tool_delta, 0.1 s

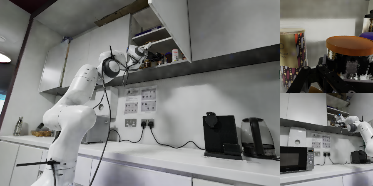R 176 -652 1146, 88 -1 47, 47 2 -88, 73. Camera 131, -1 -27 96, 100 -4 0

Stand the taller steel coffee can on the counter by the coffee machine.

R503499499500499498460
